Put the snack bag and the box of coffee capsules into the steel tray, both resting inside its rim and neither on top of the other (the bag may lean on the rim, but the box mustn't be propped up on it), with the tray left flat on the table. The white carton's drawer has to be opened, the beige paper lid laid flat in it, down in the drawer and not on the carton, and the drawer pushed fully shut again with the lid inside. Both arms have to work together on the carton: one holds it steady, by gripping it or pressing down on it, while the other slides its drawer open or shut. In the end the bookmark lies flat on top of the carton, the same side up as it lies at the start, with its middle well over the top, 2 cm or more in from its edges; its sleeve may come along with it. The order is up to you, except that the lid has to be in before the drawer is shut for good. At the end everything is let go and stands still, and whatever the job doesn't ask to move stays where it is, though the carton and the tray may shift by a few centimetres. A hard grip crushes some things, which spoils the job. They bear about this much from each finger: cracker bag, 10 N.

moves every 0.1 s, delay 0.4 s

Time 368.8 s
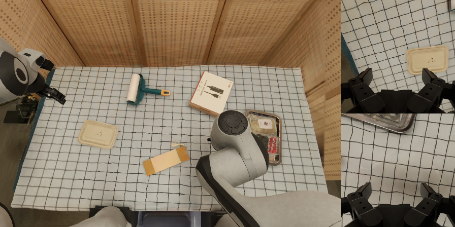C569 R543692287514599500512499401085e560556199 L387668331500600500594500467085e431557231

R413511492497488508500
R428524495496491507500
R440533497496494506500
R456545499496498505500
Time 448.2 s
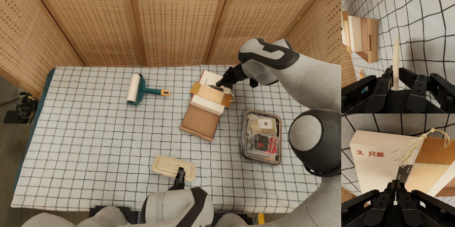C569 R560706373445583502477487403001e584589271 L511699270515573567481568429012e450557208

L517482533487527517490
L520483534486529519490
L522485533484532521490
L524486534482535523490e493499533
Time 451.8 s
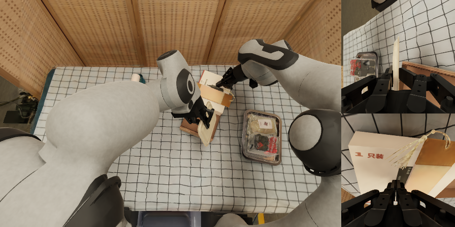C569 R560707372445583502477487403001e584589271 L536684309546579458419556517012e459566249

L498499500
hold
hold
hold
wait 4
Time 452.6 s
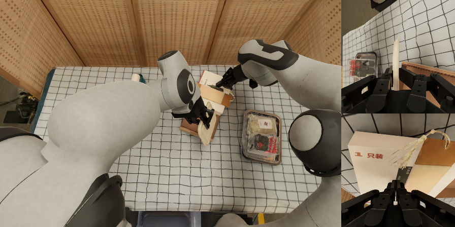C569 R560706372445583502477488403001e584589271 L536684309545579458419556517012e459566250

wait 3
L500504501
L501509503
L503520507
L504530510
L505534512
L507534513
L507530513
L507525511
L507518510502499498490
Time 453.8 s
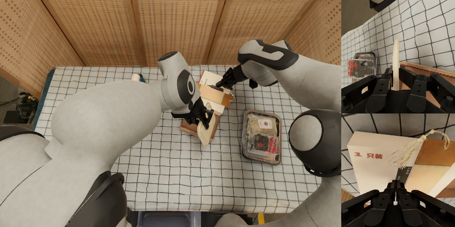C569 R560706372445583502477488403001e584589271 L535687309544579457418555517012e460567251

L507513509502499498490
L504507510503499499524
L500503512503499500524
L494500514503499501524e493501505
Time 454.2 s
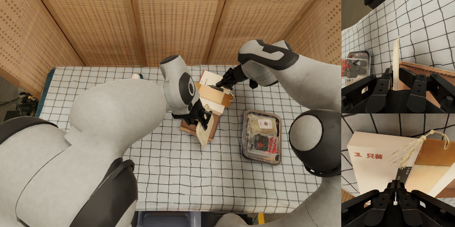C569 R560706372445583502477487403001e584589271 L535693311543579457418554517012e462570255

L489498515504500503515e492499504
L484505513503499503506
L482511510502498502500
L481520506
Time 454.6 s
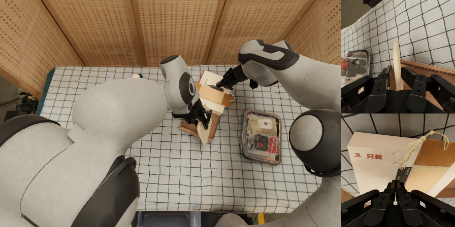C569 R561706372445583502477487403001e584589270 L535693312543580457418554519029e462571256

L480528503
L481535500
L482538499
L482531502
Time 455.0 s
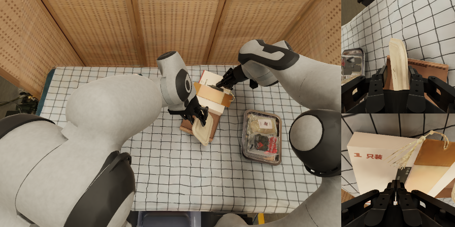C569 R560706372445583502477487403001e584589270 L530694315541581458417552520036e461571257

L482523505e489506514
L483507510e485502509
L483495513
L486484513502500498515
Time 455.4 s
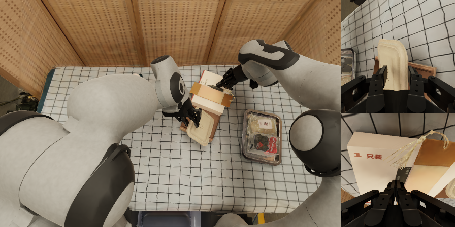C569 R560706372445583502477487403001e584589270 L524702315540582458416551519036e459572259

L489476511502500498515
L496474503501499499512
L500477498501498499500
L502485493501490502500
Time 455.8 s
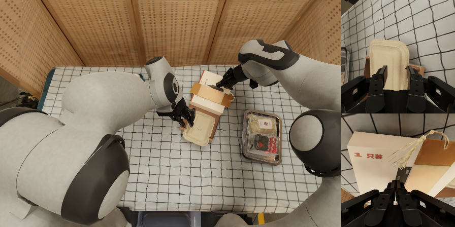C569 R560706372445583502477487403001e584589270 L518702318540582459416551519039e457572261

L502493489501483504500
L504500484502472506500
L506504481504464508500
L507507475505457510500
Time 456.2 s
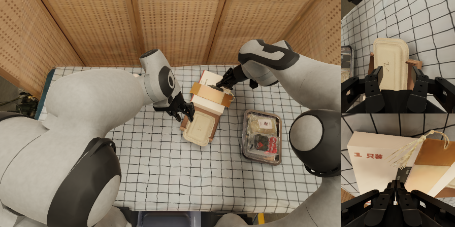C569 R560706372445583502477487403001e584589270 L517695320541582461416551518051e455569257

L506507471506454511500
L504506470506452512500
L501505470506452512500
L500505471506451512500
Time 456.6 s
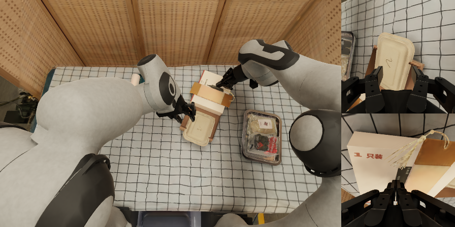C569 R560706372445583502477487403001e584589270 L520696317545586478411544489051e455565249

L498505474505454511500
L497504480504465508500
L494503486504471507500
L494502490504474505500
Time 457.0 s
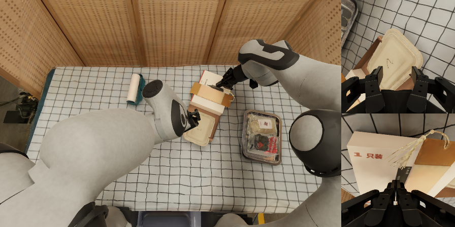C569 R560706372445583502477487403001e584589270 L523698311540592500418536456051e456562241

L494503489505468507500
L496504486505466507500
L498504483506464507500
L500503482505467505500
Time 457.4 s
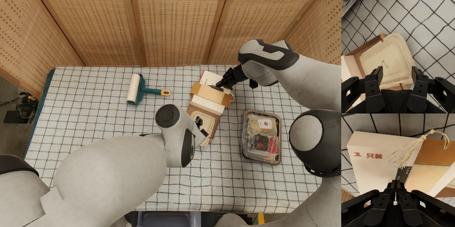C569 R560706372445583502477487403001e584589270 L524699305529595514433531433051e459561236

L501503482505470504500e506499487
L501503483504476502500
L500503486503482501500
L498503490502487500500
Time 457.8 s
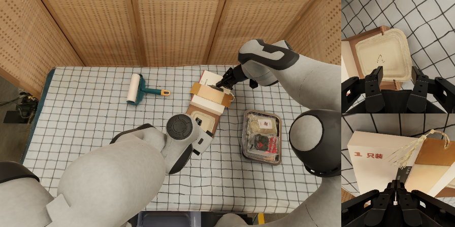C569 R560706372445583502477487403001e584589270 L524700304518596522447528420051e460561234

L498503494501492499500
L498504496500496499500
L498504497
L498504496
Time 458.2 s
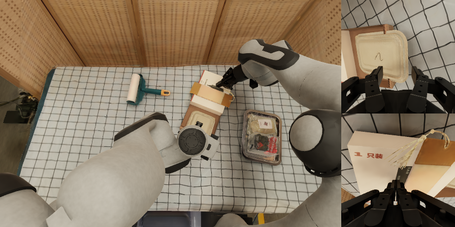C569 R560706372445583502477487403001e584589270 L524699301513595528459531414051e461560231

L499504496
L500503497
L501502498
L502501499
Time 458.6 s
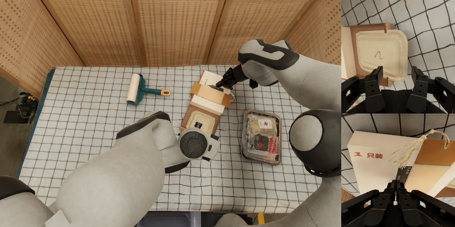C569 R560706372445583502477487403001e584589270 L524700301512595529462531413051e461560231

L503500500
L503500501
hold
hold
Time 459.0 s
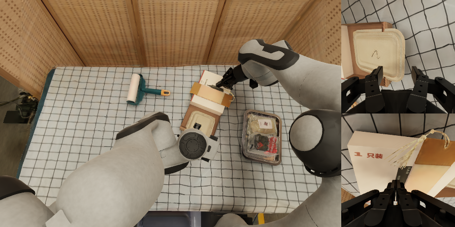C569 R560706372445583502477487403001e584589270 L523700300512595528462530412051e461560231

hold
hold
hold
hold
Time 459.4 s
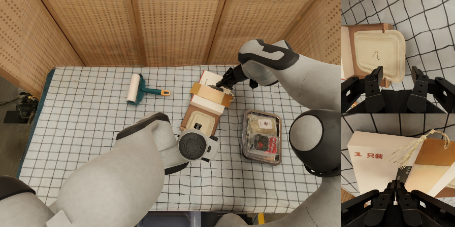C569 R560706372445583502477487403001e584589270 L524700300512595528462531413051e462561231

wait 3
L501504501501499500500
L503508501503499499500
L508517501507499498500
L511525501510500497500
R500502499 L511525503511500497500
R500503498 L510523506512500497500
R500503498 L508515514514500497500
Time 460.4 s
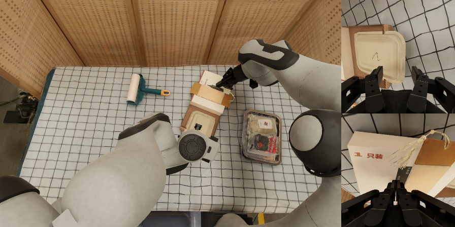C569 R560706372445583502477487403001e584589270 L525701300514594530463533413051e466562230

R500502499 L507508521516500496500
R500502499 L506501525514499497500
R500502499 L506497527510499499500
R500502499 L507493528506499500500
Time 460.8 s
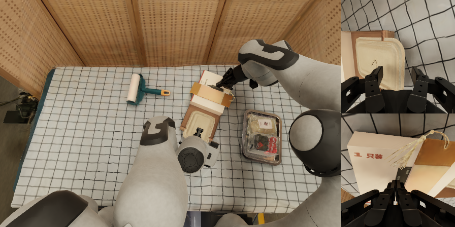C569 R560706372445583502477487403001e584589271 L529707300519590539465543417051e480568225

R500502499 L509489529504499500500
R500502499 L510490530499499500500
R500502499 L508494529495499503500
R500502499 L508497527492499504505
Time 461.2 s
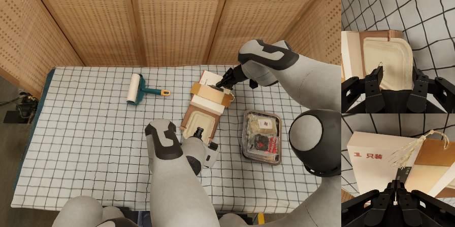C569 R560706372445583502477487403001e584589271 L530709305521585548466552422051e491575220

R500502499 L509494527491499504505
R500502499 L509491525490500504500
R500502499 L508491523489501505500
R500502499 L506490521490501505500
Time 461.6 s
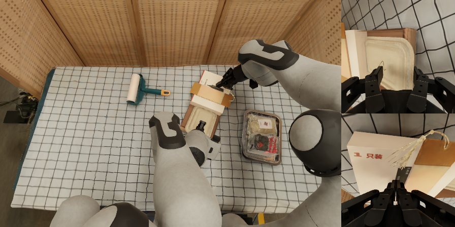C569 R560707372445583502477487403001e584589271 L533709313519587546465550421052e489575228

R500502499 L505490519492502505500
R500502499 L503490514495502504500
R500502499 L502491509498502503500
R500502499 L499490503500501503500
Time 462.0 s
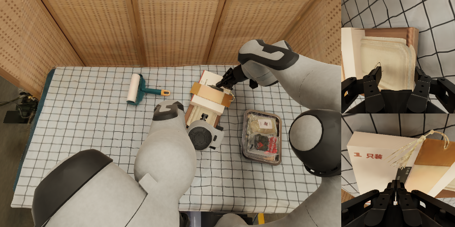C569 R560707372445583502477487403001e584589271 L535711318516592535465539415056e480573243

R500502499 L497489498
R500502499 L495488494
R500502499 L493487490
R500502499 L490484487
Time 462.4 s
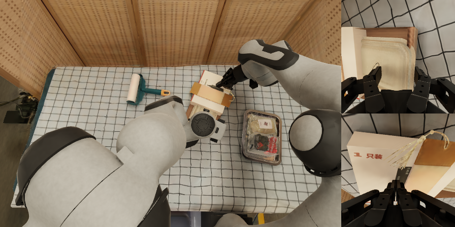C569 R560707372445583502477487403001e584589271 L536711320515594531464534413056e474572249

R500502499 L487481485502500502500
R500502499 L485478483503500501500
R500502499 L485476482505500500500
R500502499 L485480478507499499500
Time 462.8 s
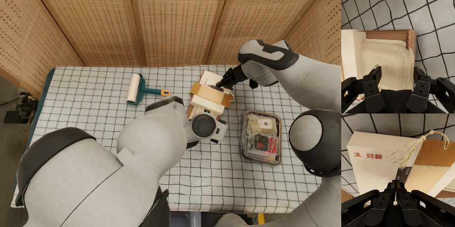C569 R560707372445583502477487403001e584589271 L537710318515594531463534414056e474571247

R500502499 L484487475508499497500
R500502499 L487498477507499497500
R500502499 L491508481506499497500
R500502499 L494515491505499498500
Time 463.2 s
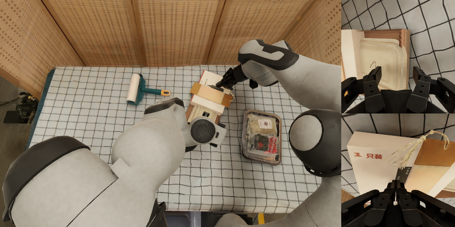C569 R560707372445583502477487403001e584589271 L534707315515593535463538415056e474569242

R500502499 L496520499505500499500
R500502499 L497515504504500500500
R500502499 L497509506503499501500e522515490
R500502499 L499502507
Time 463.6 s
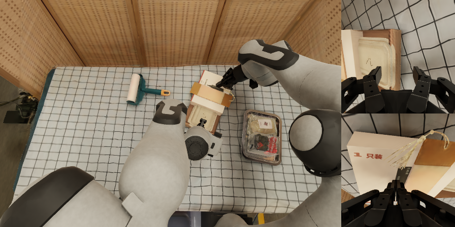C569 R560707372445583502477487403001e584589271 L531707309519590540465544417056e481570233

R500502499 L501496507
R500502499 L502494506
R500502499 L501495505
R500502499 L501496504
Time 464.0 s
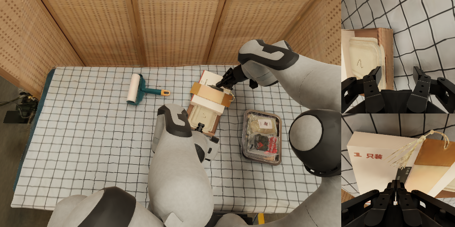C569 R560707372445583502477487403001e584589271 L530712308518589541465545418056e489575229

R500502499 L500498502
R500502499
R500502499
R500502499
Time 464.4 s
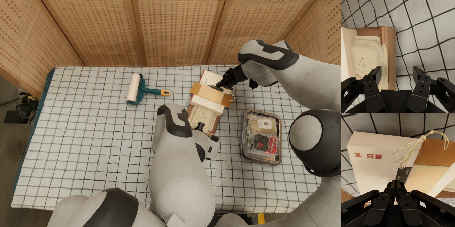C569 R560707372445583502477487403001e584589271 L531711309518588543466547418056e490575228

R500502499
R500502499
R500502499
R500502499
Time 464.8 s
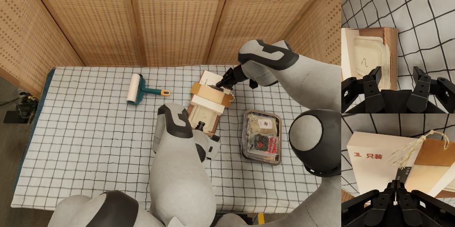C569 R560707372445583502477487403001e584589271 L531711310518588543465547419056e490575228

R500502499
R500502499
R500502499 L500494500
R500502499 L500489500
R500502499 L501480502500501500481
R500502499 L503472504500501500481
R500502499 L507473514501501500484
R500502499 L511476524502501499493
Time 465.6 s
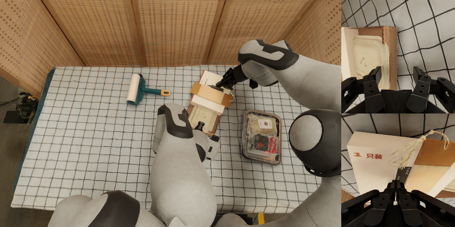C569 R560707372445583502477487403001e584589271 L531711310518588543466547419056e489575228

R500502499 L514483532503501499500
R500502499 L515490537504500499500
R500502499 L513498532503500500500
R500502499 L512505527
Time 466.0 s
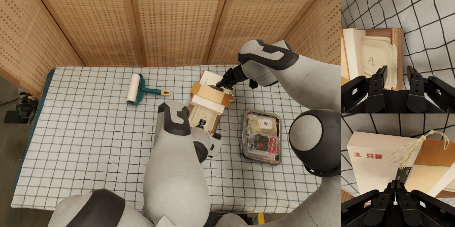C569 R560707372445583502477487403001e584589271 L533705313519587545466549419036e486573229

R500502499 L509512521
R500502499 L507515517
R500502499 L506515515
R500502499 L506515514
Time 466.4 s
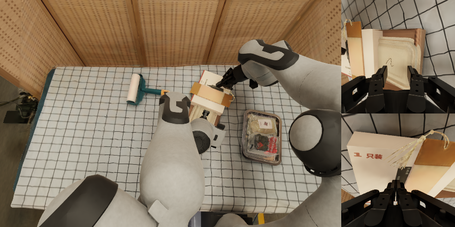C569 R560707372445583502477487403001e584589271 L537703322521586547468552421036e486574234

R500502499 L507511514
R500502499 L506511514
R500502499 L506510514
R500502499 L506509514
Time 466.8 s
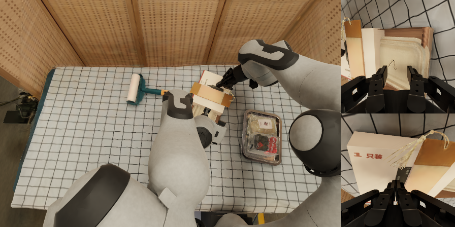C569 R560707372445583502477487403001e584589271 L538706325520586548467552421036e488577237

R500502499 L506507515
R500502499 L506506516
R500502499 L505504513
L504504513
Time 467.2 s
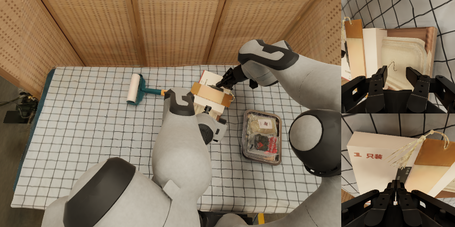C569 R560707372445583502477487403001e584589271 L540708328521586548467552421036e489579240

R500502499 L505503513
R500502499 L505501513
L505499514
R500502499 L505499514
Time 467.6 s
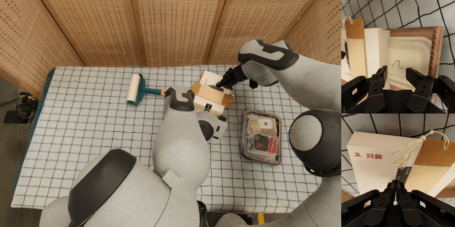C569 R560707372445583502477487403001e584589271 L541710331521586547467552421036e489580243

R500502499 L504498512
R500502499 L503498510
L502497508
L502497507
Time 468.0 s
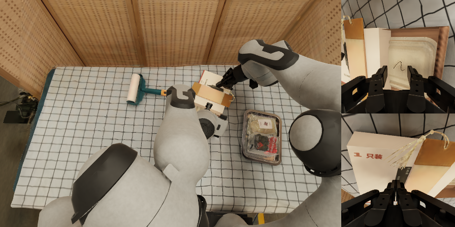C569 R560707372445583502477487403001e584589271 L542711333521586547467551421036e489581245

R500502499 L501497506
R500502499 L501497506
L501496506
L500497504
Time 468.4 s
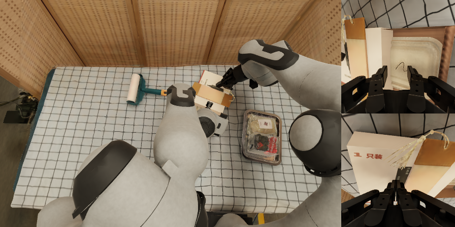C569 R560707372445583502477487403001e584589271 L542711334521586547467551421036e489582247

L500497502e500499498
R500502499 L500498499
R500502499 L499499497
R500502499 L497501494
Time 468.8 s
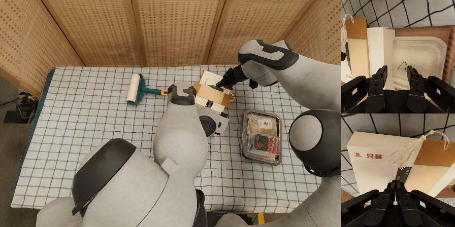C569 R560707372445583502477487403001e584589271 L543711335520586548467552421036e489582247

L497501494
L498499495
R500502499 L499498497
L499497498
